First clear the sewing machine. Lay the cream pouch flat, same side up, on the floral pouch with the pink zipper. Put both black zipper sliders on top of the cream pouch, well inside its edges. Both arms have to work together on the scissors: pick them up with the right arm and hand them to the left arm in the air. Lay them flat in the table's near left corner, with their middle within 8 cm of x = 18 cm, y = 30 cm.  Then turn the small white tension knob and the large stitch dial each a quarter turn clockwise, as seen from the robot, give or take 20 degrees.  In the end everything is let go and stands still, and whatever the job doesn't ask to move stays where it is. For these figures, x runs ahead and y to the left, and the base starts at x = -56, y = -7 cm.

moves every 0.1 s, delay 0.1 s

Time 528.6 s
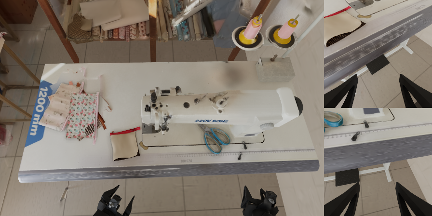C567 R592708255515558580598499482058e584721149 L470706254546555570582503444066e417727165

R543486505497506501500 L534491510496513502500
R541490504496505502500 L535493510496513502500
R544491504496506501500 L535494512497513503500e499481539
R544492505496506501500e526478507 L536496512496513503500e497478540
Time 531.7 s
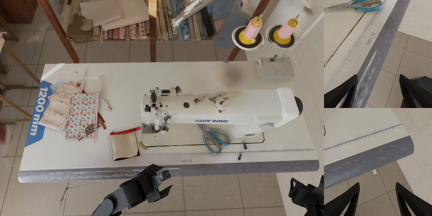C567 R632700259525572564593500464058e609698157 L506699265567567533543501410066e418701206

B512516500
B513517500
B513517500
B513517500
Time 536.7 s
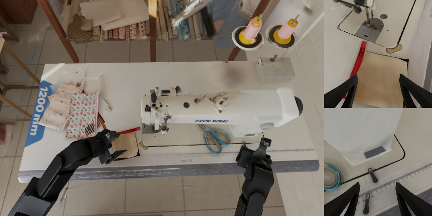C567 R590700291525572564593500464058e566698189 L463699298566566535546502411066e375701238

L508524496
L503516498
L502508499
L497505491500495501500
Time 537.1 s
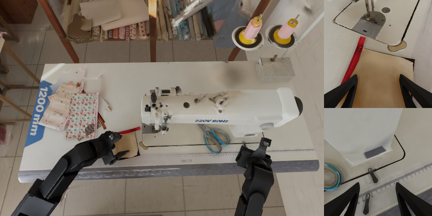C567 R590700291525572564593500464058e566698189 L465705298565567535547501412066e376704236

L492505484500490501500
L491504473500490500500e493518478
L490504472500490500500e492517478
L488504473501491502500
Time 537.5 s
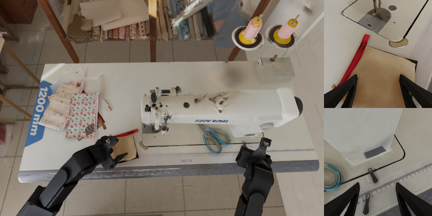C567 R590700291525572564593500464058e566698189 L461705294559567545560500420067e376708231

L488504474500491501500
L494504481500496500500
L500504489
L498491497499501502500e492490510
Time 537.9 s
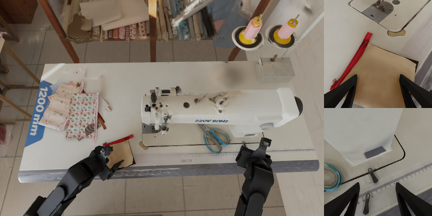C567 R590700291525572564593500464058e566698189 L458705287555566551568500427067e375712225

L497481499499502503500e491482519
L500482513499506506500
L507486525497508506500
L503496524498504506500
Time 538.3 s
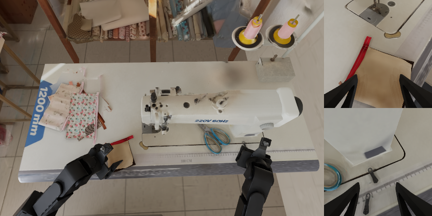C567 R590700291525572564593500464058e566698189 L458700289555571545563501423067e373706232

L505502521497503505500e498472524
L508505516495505505500e497470524
L501501525498504508500
L497500520498502505500
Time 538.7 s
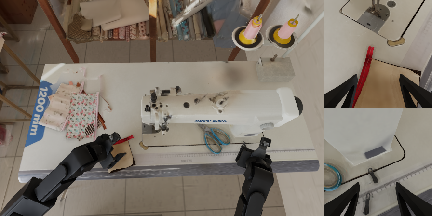C567 R590700291525572564593500464058e566698189 L461699296553576537557501418067e373696241

L500505513498501504500
L502504510498502504500e498479513
L503500510498502503500e497475515
L499498513500501504500
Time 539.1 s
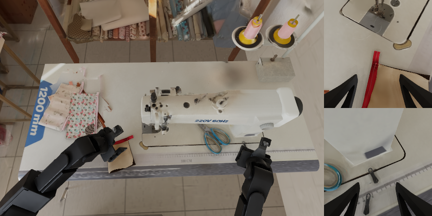C567 R590700291525572564593500464058e566698189 L463700300552579533553500415067e373690246

L497502512498501503500
L499505510498501503500
L501501510499501503500e499480510
L502499506e498479510
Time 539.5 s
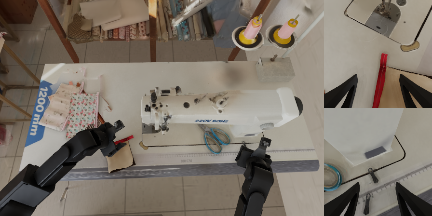C567 R589700291525572564593500464058e566698189 L462700303550581530552500415067e373684249

L498498506502500503500
L494502504
L496503502
L497502502
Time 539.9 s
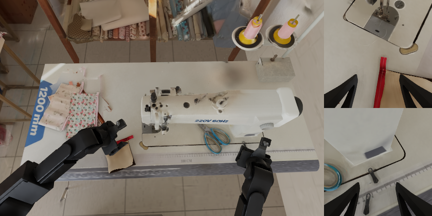C567 R590700291525572564593500464058e566698189 L463699304549582530551501414067e373680251

L498502502
L498502502
hold
hold
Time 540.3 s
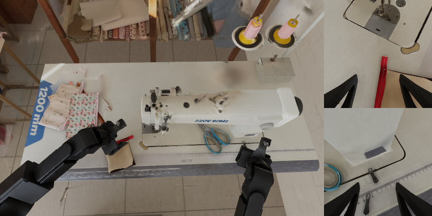C567 R590700291525572564593500464058e566698189 L463700305549582530551501414067e373680251

hold
hold
R500508508500501501478 L508504502500505500469
R500514514499502501478 L515507503500508500469
R499514513499502501490 L513507504499505501482
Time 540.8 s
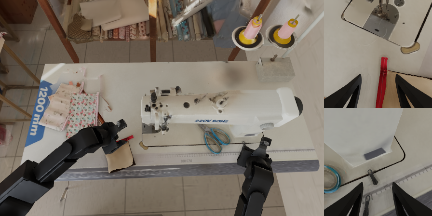C567 R590701292525572565593500463040e566698189 L463701305550582529548502412044e374679252

R498513508 L517505501499505500500
R500511503 L517504500499505499500
R500509502e502497499 L514505500499504500500
R499509502e502497499 L512504500500504500500e508492505
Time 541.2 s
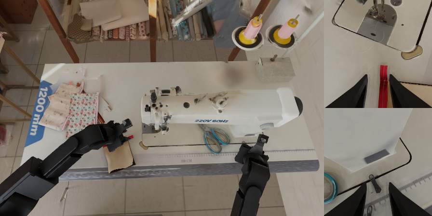C567 R590705296526572565592501462035e565698192 L468705307551583524541501409034e377678253

R499508501 L511502500500503499500e506492505
R502504499 L507502500
R501503499 L507504498
R501502499 L508506497
